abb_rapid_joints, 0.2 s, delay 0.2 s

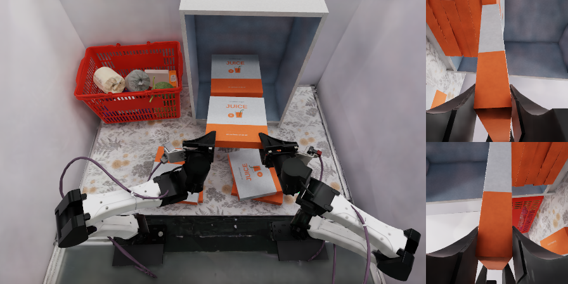R joints 53 38 36 -10 45 98, 240 -147 297, 99 10 -13, -13 -2 -99, 35. L joints -68 68 48 6 -61 -101, 254 25 293, 99 -10 -12, 12 -4 99, 37. Camera -168 29 962, 52 -1 -86, -3 -100 0
T_ROB_R: MoveAbsJ [52.5,37.6,36.2,-10.1,45.4,97.8], vmax, fine, tool0;
T_ROB_R: g_MoveTo 35.4;
T_ROB_L: MoveAbsJ [-68.4,68.4,47.9,5.8,-60.6,-101.3], vmax, fine, tool0;
T_ROB_L: g_MoveTo 36.6;

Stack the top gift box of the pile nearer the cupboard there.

T_ROB_R: MoveAbsJ [54.3,38.7,38.3,-6.0,54.2,95.2], vmax, fine, tool0;
T_ROB_R: g_MoveTo 0.0;
T_ROB_L: MoveAbsJ [-69.4,68.7,50.3,11.4,-63.5,-97.1], vmax, fine, tool0;
T_ROB_L: g_MoveTo 0.0;
